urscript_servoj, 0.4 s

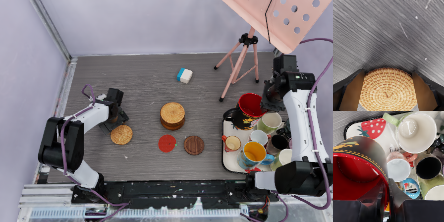R joints -6 76 83 -75 6 13, 253 -337 221, 37 -14 -92, -32 -95 1, 6. L joints -13 92 50 -32 -19 -50, 294 264 17, 32 25 -91, 63 -77 1, 70. Camera -172 10 951, 50 2 -86, -1 -100 -2
servoj([-0.1006, 1.3269, 1.4517, -1.3028, 0.1038, 0.2196]) # right
rq_move(237) # right
servoj([-0.2334, 1.6078, 0.8690, -0.5605, -0.3337, -0.8735]) # left
rq_move(48) # left

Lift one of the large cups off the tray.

servoj([-0.0967, 1.3340, 1.4785, -1.2858, 0.1068, 0.2335]) # right
rq_move(255) # right
servoj([-0.4082, 1.5358, 0.7802, -0.6508, -0.3476, -1.0989]) # left
rq_move(50) # left
